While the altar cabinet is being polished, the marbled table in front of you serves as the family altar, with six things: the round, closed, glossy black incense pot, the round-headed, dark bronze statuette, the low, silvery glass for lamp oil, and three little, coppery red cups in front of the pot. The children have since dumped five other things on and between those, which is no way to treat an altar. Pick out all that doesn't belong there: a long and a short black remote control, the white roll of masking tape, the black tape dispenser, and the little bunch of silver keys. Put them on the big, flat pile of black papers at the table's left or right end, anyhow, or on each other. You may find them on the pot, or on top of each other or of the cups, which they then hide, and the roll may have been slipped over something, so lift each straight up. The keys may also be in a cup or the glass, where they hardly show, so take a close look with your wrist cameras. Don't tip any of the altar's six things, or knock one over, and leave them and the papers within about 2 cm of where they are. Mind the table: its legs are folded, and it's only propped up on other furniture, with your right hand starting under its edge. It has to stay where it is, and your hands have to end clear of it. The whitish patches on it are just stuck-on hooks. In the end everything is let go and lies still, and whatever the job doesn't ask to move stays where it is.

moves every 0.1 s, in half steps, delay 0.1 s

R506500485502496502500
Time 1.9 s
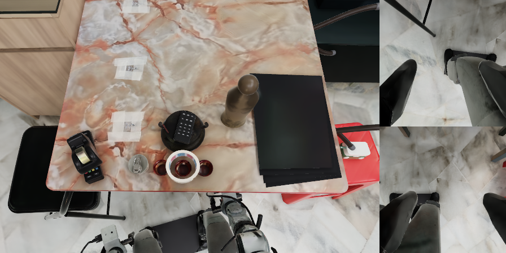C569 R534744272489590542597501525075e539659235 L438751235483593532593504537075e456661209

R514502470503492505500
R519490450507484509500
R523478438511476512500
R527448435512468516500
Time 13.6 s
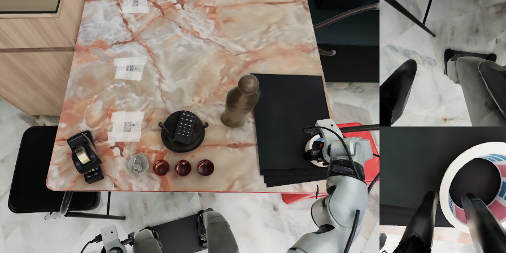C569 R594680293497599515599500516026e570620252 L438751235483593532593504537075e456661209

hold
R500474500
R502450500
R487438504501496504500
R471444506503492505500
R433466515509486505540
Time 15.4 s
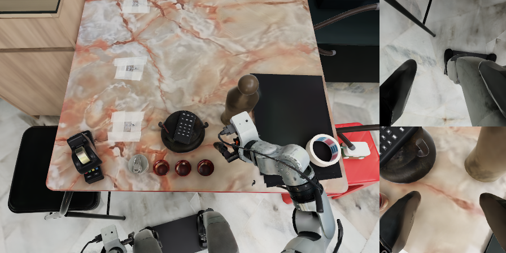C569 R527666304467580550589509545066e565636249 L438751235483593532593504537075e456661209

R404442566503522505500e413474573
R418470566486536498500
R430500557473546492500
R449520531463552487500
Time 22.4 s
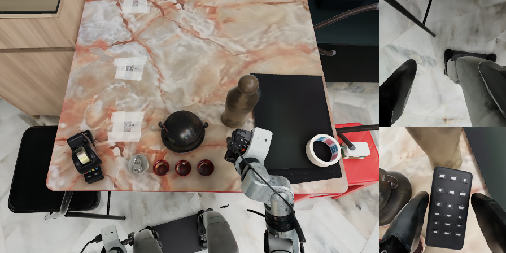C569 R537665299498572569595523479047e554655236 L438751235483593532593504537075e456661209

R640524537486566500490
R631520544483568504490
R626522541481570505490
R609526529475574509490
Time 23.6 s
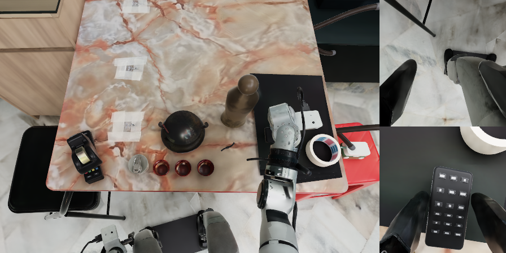C569 R573676308536593506513502401047e549636260 L438751235483593532593504537075e456661209

R512534489497504494490
R511520495499500494490
R511512493497500494490
R511506493497500494521
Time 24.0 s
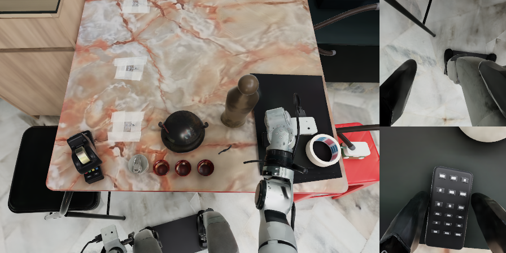C569 R572682306535594503509500400047e548637260 L438751235483593532593504537075e456661209

R511502495499500494521
R511502495497500494517
R511500495497498494500
R509502493497498494500
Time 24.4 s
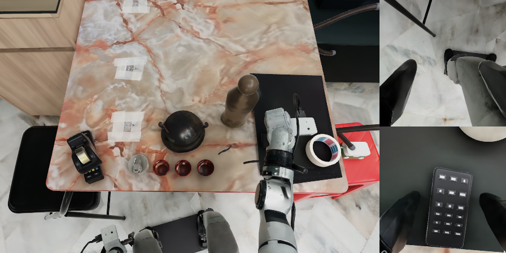C569 R573682306536593503509499400066e548637260 L438751235483593532593504537075e456661209

R508500497
R504498501
hold
hold
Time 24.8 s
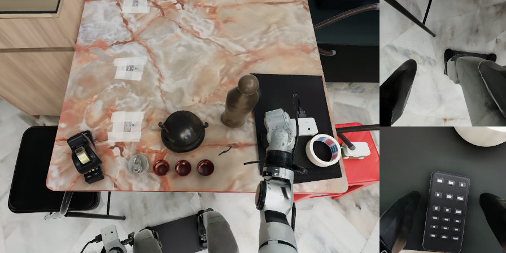C569 R574682306538592502510498400066e548637260 L438751235483593532593504537075e456661209

hold
R496478499500502502500
R492456499498504502500
R500444514508494499500
R511446526517486496500
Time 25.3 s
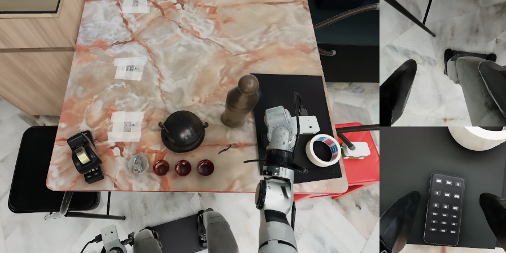C569 R574678306539592501509497400066e548637260 L438751235483593532593504537075e456661209

R515458536530468490465
R514470542536456487465
R494476531542446486479
R470478516542442488500
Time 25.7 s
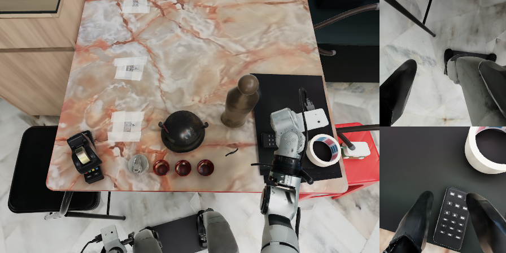C569 R578672311543587523527511404034e551641256 L438751235483593532593504537075e456661209

R441478492538440491500e502568428
R422476477535438493500e494562423
R404476463531440496500
R393476455527442498500
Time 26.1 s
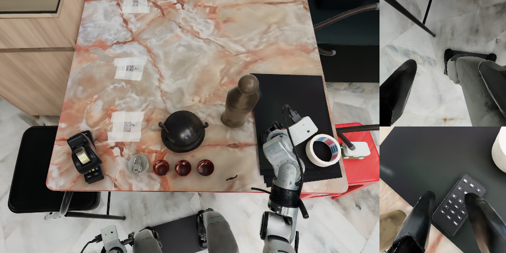C569 R568671308535577553560525424032e552652243 L438751235483593532593504537075e456661209

R370476464522442503500
R356478472519444507500
R351476482515446510500
R349478485511448510500
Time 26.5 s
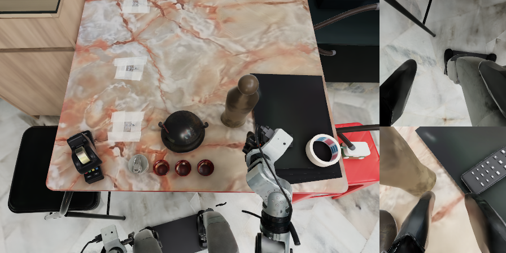C569 R546668302513569571581534452032e548657234 L438751235483593532593504537075e456661209

R348476487507450509500
R348476487505450509500
R350474488503452508500
R351476486501454508500
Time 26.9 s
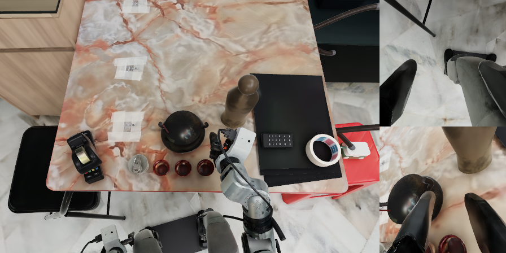C569 R519662302487564576589541481032e541658236 L438751235483593532593504537075e456661209

R351484484493456505500
R351490482490456503500
R355510480480460497500
R360530477471462492500
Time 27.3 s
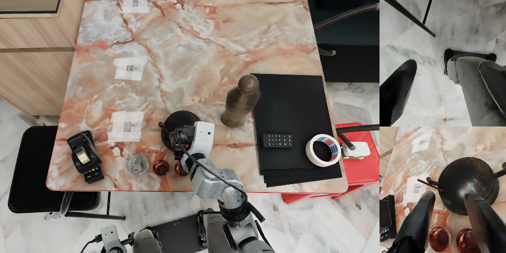C569 R493656301466564569590543504032e531654244 L438751235483593532593504537075e456661209

R380550478462470485500
R398562478455476478500
R424566467449484473500
R441564458448490469500
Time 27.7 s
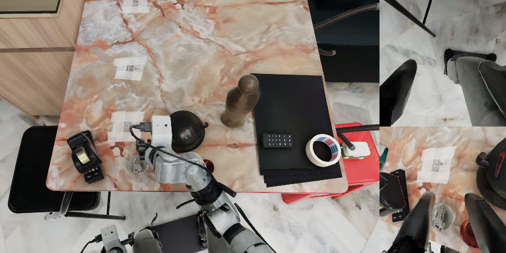C569 R472662298462579548592536514032e519645251 L438751235483593532593504537075e456661209

R467554449452496469500
R479544445455498472500
R489530448464500481500
R492520456472500486500
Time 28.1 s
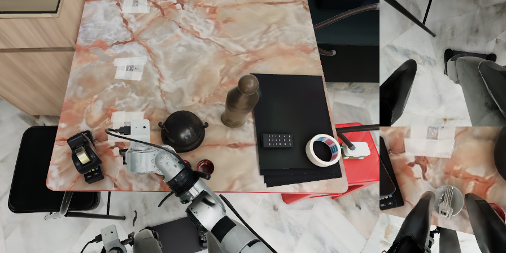C569 R466669291479594526598520509032e511636254 L438751235483593532593504537075e456661209

R492510471483500494500
R491504481490500499500
R490502486494498503500
R489498488495498505500
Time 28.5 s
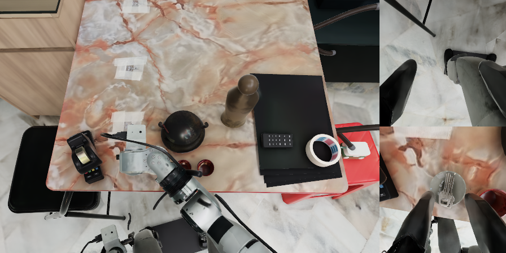C569 R466671287485597518599514508032e508633254 L438751235483593532593504537075e456661209

R489498490495498505500
R489496490497498506500
R491498493
R495498495
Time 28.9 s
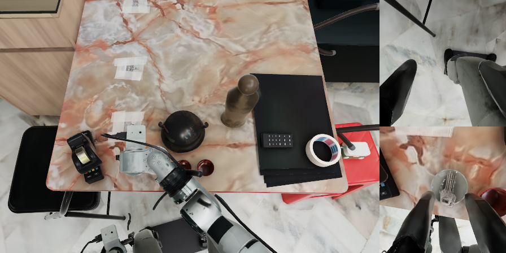C569 R465671287483597517598516508032e508633254 L438751235483593532593504537075e456661209

hold
hold
hold
hold
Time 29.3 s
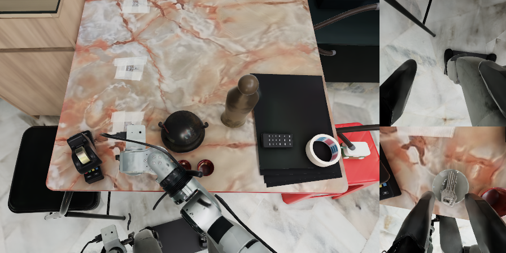C569 R465671287483597517598516508032e508633254 L438751235483593532593504537075e456661209

R499512496498502498500
R495522491500504498500
R497534494501506496500
R500538498503506494500
R500534502503504496500
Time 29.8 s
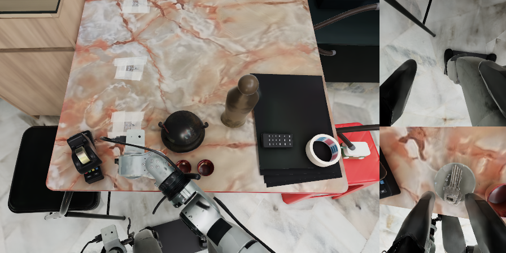C569 R464675285482597515598517505032e508634253 L438751235483593532593504537075e456661209

R504534503
R504526503
R506520503
R506516503501500496487
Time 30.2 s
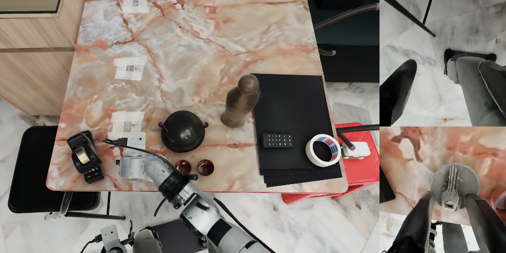C569 R463679285482597517598517504032e508635252 L438751235483593532593504537075e456661209

R508516501499500494487
R506516497499500496474
R508516497499500496479
R508514497499500496482
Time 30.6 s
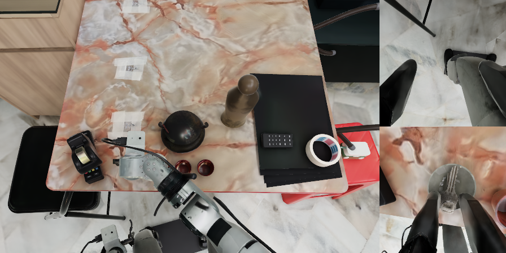C569 R463679286482597517598517504019e508634253 L438751235483593532593504537075e456661209

R509516495499500494482
R509516495499500494482
R510516497
R511516495
